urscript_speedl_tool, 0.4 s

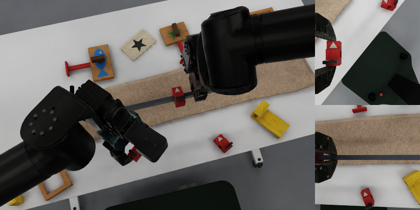R 102 721 297, 0 100 0, 23 0 -97, 10. L -53 728 142, 20 97 -15, -60 0 -80, 50. Camera 856, 0 94 34, 100 0 0

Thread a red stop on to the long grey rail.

speedl(in_tool([0.000, 0.000, 0.000, 0.00, 0.00, 0.00]), a=5) # right
rq_move(255) # right
speedl(in_tool([-0.054, 0.032, -0.104, 0.08, -0.03, -0.26]), a=5) # left
rq_move(234) # left
